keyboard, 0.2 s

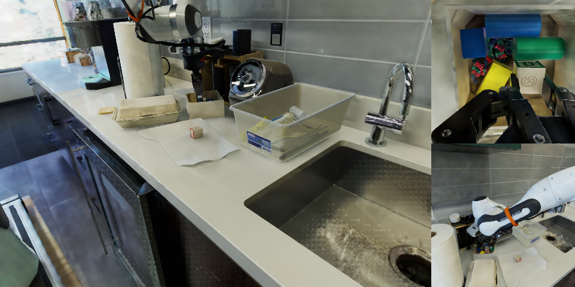R -75 313 960, 7 100 -3, 15 -4 -99, 30. Camera 370, -2 46 89, 100 5 0

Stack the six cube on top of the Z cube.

> r23 s7 i1 q2 x30
